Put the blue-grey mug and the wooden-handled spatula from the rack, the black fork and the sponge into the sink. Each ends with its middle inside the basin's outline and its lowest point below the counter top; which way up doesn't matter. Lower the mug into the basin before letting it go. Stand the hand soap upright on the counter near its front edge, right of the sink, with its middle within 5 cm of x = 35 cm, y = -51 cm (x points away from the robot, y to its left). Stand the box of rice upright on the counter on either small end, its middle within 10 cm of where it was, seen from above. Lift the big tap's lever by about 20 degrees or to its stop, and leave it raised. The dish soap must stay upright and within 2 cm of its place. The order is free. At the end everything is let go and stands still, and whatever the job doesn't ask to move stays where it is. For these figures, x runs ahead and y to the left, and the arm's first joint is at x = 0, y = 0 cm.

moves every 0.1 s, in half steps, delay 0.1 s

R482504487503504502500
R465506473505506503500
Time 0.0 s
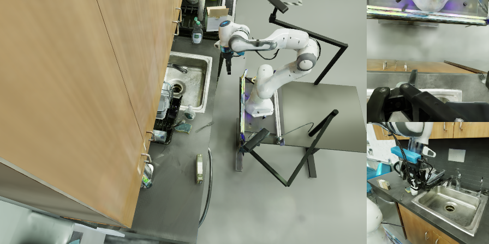C564 R580861532521595476492477403089e679793513

R444510456507510504500
R431512444509510505500
R426514441509512505500
R424516440509512505500
R423514442507512504500
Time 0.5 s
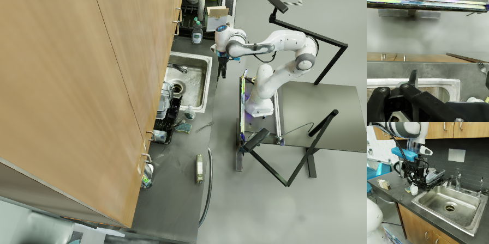C564 R569863523517597480488482402089e674791513

R421512441507512504500
R420508442507512504500
R418506441507512504500
R417506440507512504500
R417506440507512504500
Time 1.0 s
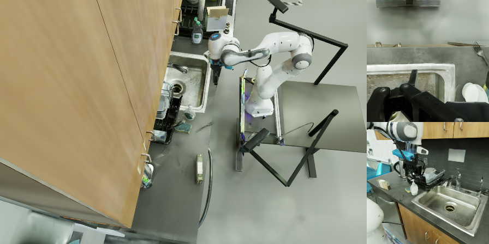C564 R557866514513598484484486402089e667788512

R417508440505512503473
R417508440505512503473
R417510440505514503475
R415512439505514503486
R415514439505512503500
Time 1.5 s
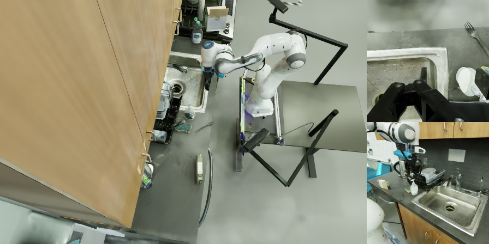C564 R543869504509599488479490403064e656785512

R415514439505512503500
R417518440505512503500
R417520440507512504500
R417526443507512504500
R418528446510512503500
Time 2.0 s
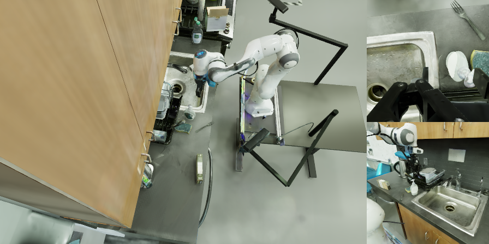C564 R530872492506599491473493404062e644783510

R423534453511512504500
R429536459511510504500
R445530471510508503500
R456530479508508502500
R464528486507508504500
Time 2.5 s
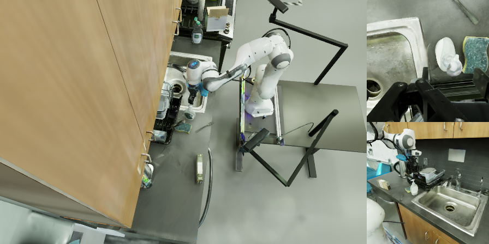C564 R519879484503600495468496405062e632783509

R469526489509508505500
R477518491507508504500
R483516493507506504500
R486514496505504503500
R488514500505504503500
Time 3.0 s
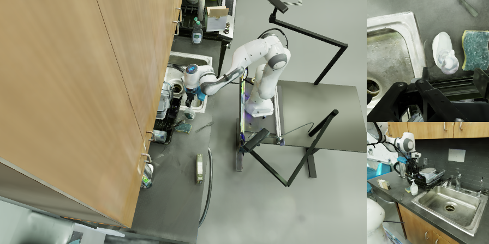C564 R515884482502600497465498406062e627784509

R490518501505504503500
R493518500505504503500
R496520500505502503500
R497516501505502503500
R499510502
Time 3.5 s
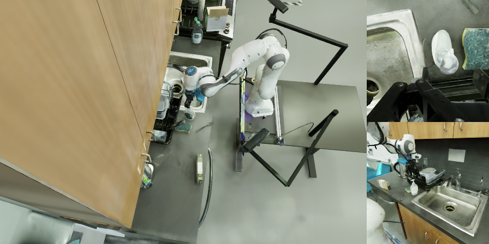C564 R514887481501600498464498407062e625784509

R501506503
R500504504
R500502504
R500504504
hold
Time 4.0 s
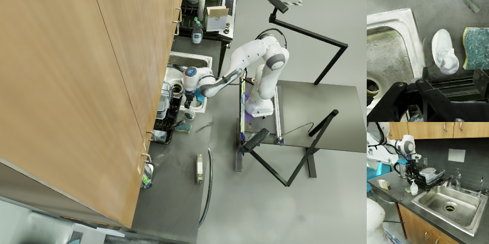C564 R513888481501600499464499407062e624784509

hold
hold
hold
hold
hold
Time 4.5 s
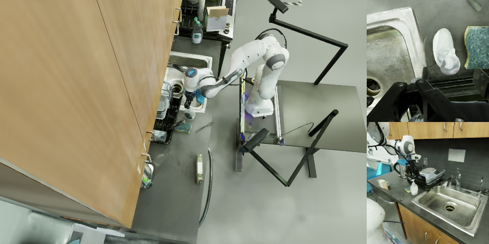C564 R514888482500600500463500407062e624784509

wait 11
R503518499
R506536497
R505554496
R503562495
R499554495
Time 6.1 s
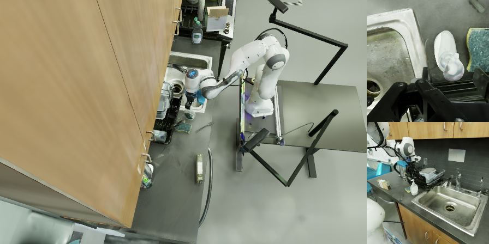C564 R515892482500600500463500407062e625784509

R494550494
R491544492
R491540492
R491532492
R491528492
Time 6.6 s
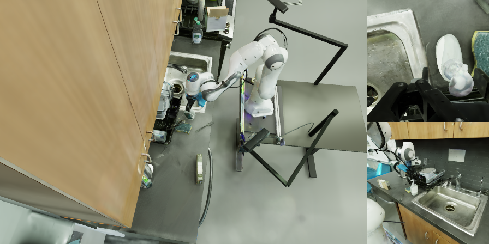C564 R516900482500600500463500407062e622784509

R491526492
R491528492
R491526492
R492526491
R490526490
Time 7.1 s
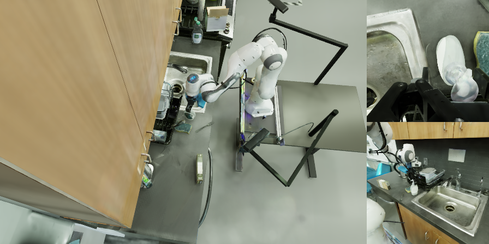C564 R516903482500600500464500407062e621785508

R490522490501500498460
R491516492499500497460
R491512492498500499460
R489510491498500499460
R491510492498500499461
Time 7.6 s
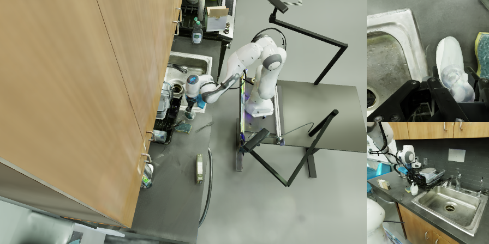C564 R516905482500600500464500407032e620785508

R491510492498500499468
R491510492498500499468
R491510492498500499468
R492510493
R492510493
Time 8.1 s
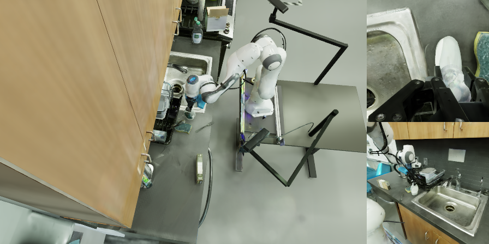C564 R515905482500600500464500407032e619785508

R494510494
R496510495
R496510495
R496510495
R496510495
R496510495
R498510496
R498510496
R498510496
R498510496
R498486499
R499464502
R505450524
R514436547
R525434572
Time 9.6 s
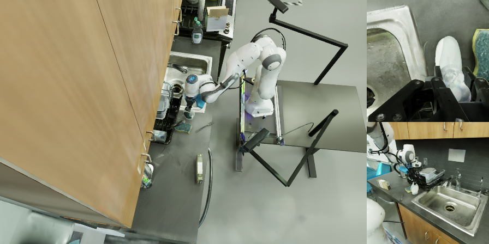C564 R514903482499600500463500407032e620785509

R532436588
R539442592
R547452594
R551460592
R552464590
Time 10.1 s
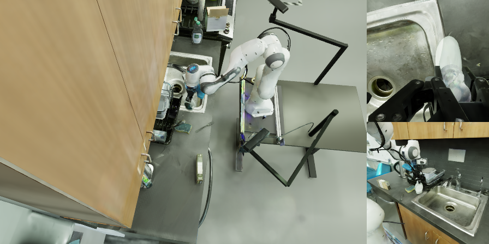C564 R516896498500600501462501407032e626784511

R553464588
R554464587
R552466586
R552466586
R551468587
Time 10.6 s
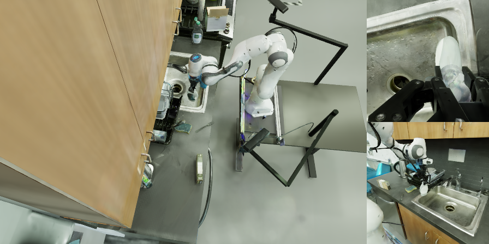C564 R521893517500600501462501408032e633783513

R551468587
R551470587
R549470586
R549470586
R548470588
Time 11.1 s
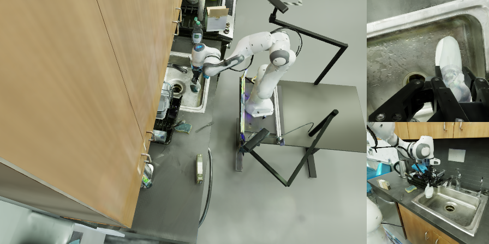C564 R525891532500600500461500408032e637783514

R549472591
R549472591
R550472589
R548472588
R547472587
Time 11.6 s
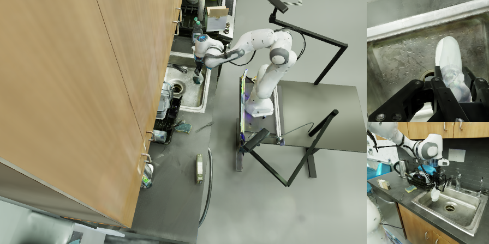C564 R531889549500600500461500408032e639783516

R544470588
R543470590
R540470590
R539470592
R537474591
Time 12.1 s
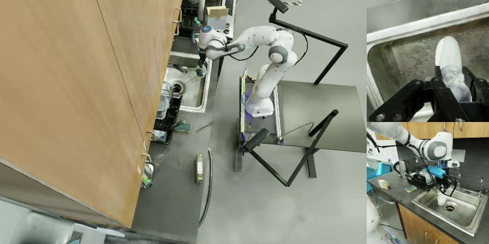C564 R537887568499600500461500408032e640783517

R535476592
R532480592
R531482594500496496490
R530484596500496496490
R530484596499494497490
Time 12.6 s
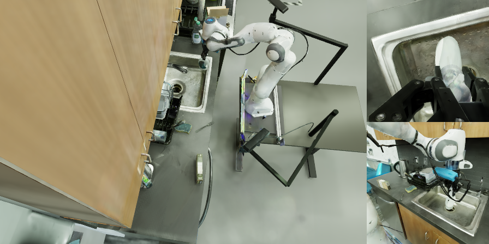C564 R542886583499600500461500408032e638783520

R530486596498494496490
R533486595498494496490
R531488594498494496490
R528490592497496498490
R526490591497496498490
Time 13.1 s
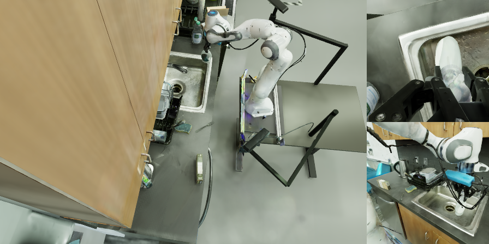C564 R547886600500600502462501408032e633783524

R524492590496496500490
R522494589493496500490
R522498589493496500490
R522500589493496500490
R521502588495496501490
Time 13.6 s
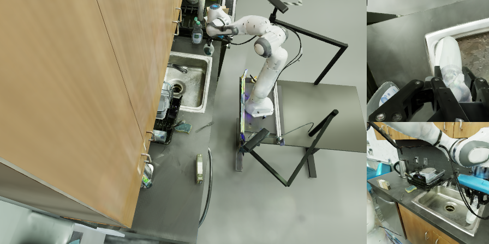C564 R552887617501600502461502408032e626785529

R518504589495496501490
R518506589495496501490
R518508589495496501490
R517514586495494501490
R515516578495494501490
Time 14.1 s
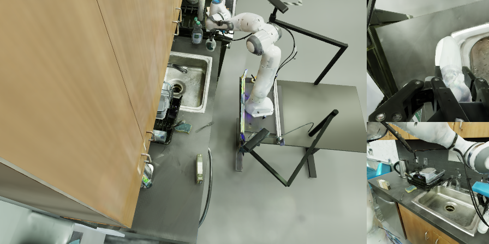C564 R558892635502600502461502408032e617789536

R509510561494496503490
R503514546495496504490
R502514533495496504490
R500512528495496504490
R499504522497496505490
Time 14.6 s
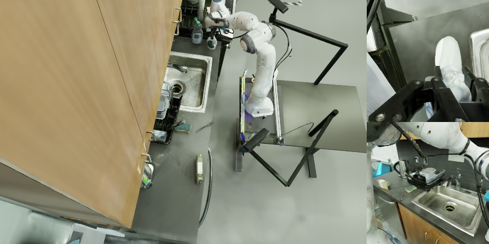C564 R560897643503600501462502408032e611793542

R497502517497496505490
R496502514499496506490
R496502511499496506490
R496504511499496506490
R495500509498496508490
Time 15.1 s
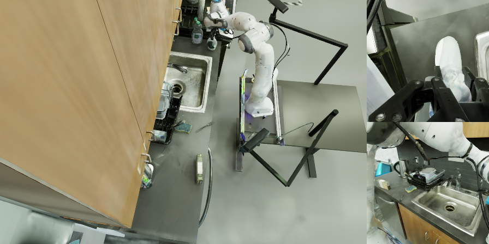C564 R560901645504600500462502408032e609794544

R495500509498496508490
R496500507499496509490
R496496507499496509490
R497492505498496508490
R496490502498496508490
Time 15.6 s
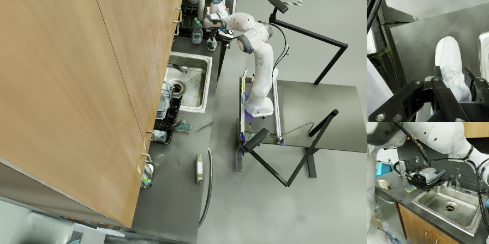C564 R560903645504600500462502408032e608795544

R496488502498496508490
R496486502498496508490
R496486502498496508490
R496486502499498506490
R497488501
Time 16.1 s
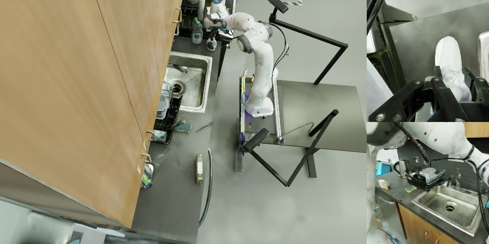C564 R560903646502600500463500407032e608795545

R497490498
R497492494
R500494493
R501496494
R503498495
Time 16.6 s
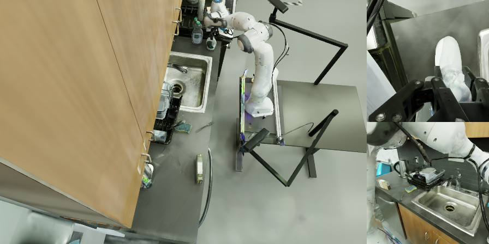C564 R559902646500600500463500407032e608795545

R504500493
R504502493
R504502493
R503502495
R502502497
hold
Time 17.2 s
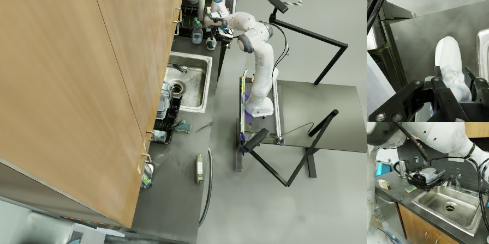C564 R559902646500600499463499407032e609795545

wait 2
R501504498
R500510500
R500514500
R499516502
R499514506
R498514508
R496512511
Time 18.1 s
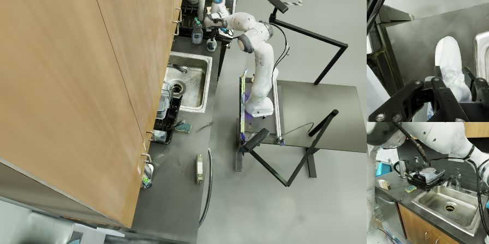C564 R560904644501600498463498407032e609795545

R496510511
R495508513504500500540
R495508513504500500540
R495508513504500500540
R495508513504500500539
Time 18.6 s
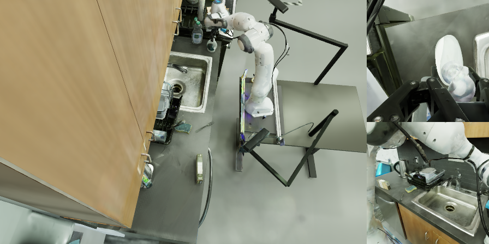C564 R560904644501600498463499407051e609795545

R496508511503500502529
R498510508502500501520
R499510506500500500510
R500508504
R498506503
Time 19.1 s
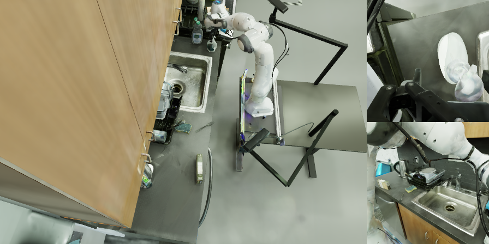C564 R560905645500600499463500407081e608795545

R498502503
R498498503
R498496503
R498496503
R498496503
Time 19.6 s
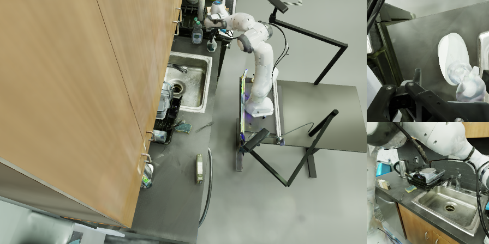C564 R560905645500600499463499407081e608795545

hold
hold
hold
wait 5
R502476497
R501454498
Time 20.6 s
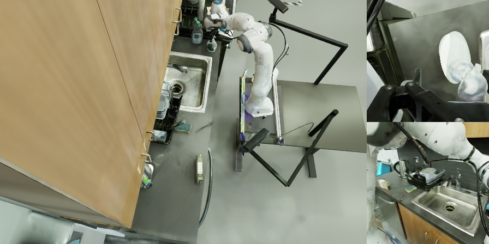C564 R559905646500600499463499407081e608795545

R493420492503498506500
R489396482505498512500
R481396461505498515500
R471406442506496517500
R459430423506496517500
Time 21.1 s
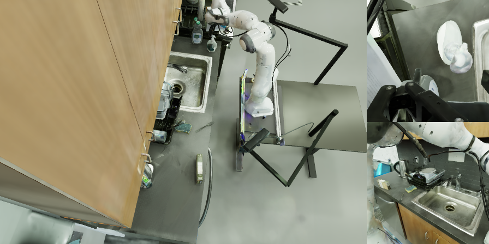C564 R555890646493600502465499406081e613792541

R454452411506496517500
R451470405506500517500
R450478406506500517500
R450482406506502517500
R449484408506502517500
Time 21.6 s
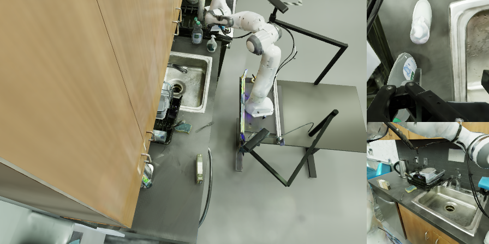C564 R544882633484599504469498405081e620788534

R449484408506502517500
R449486408506502517500
R449486408505502519460
R451488409505504519460
R451488409505504519460
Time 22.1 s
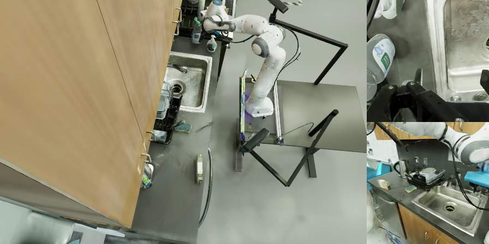C564 R533879621475597506471499404073e624785529

R451490409503504518460
R451490409503502518460
R451490409504502516460
R453492410504502516464
R453492410503502518474
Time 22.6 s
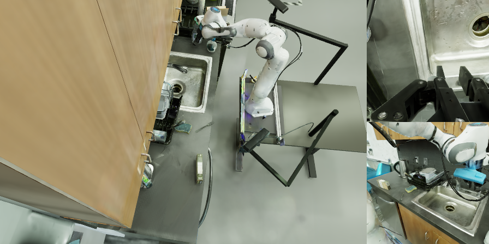C564 R520877605466594508473499404016e628784525

R452492412503502518484
R453492413503502518494
R453490413505502524500
R453490413507500527500
R455492414506500526500
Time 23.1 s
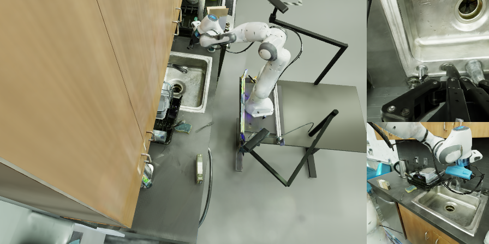C564 R507875592455589511475499403000e629784522

R457492415505500524500
R456490417504500521500
R453490417504500521500
R451490421504500521500
R448492422504502521500
